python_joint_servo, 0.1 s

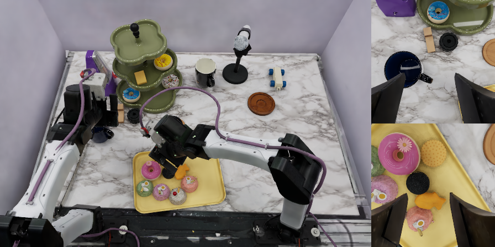R joints 60 105 76 -30 0 -3, 215 66 82, 25 46 -85, 88 -47 0, 63. L joints -4 62 51 -23 1 0, 329 279 191, 82 -7 -57, -8 -100 0, 74. Camera -165 16 955, 51 0 -86, 1 -100 0
right.servo_j([1.041, 1.824, 1.330, -0.523, -0.002, -0.047])
right.gripper.move(0.063)
left.servo_j([-0.078, 1.087, 0.888, -0.396, 0.009, -0.002])
left.gripper.move(0.074)

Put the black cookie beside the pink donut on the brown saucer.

right.servo_j([1.077, 1.854, 1.358, -0.537, 0.015, -0.021])
right.gripper.move(0.062)
left.servo_j([-0.079, 1.090, 0.886, -0.390, 0.008, -0.004])
left.gripper.move(0.075)
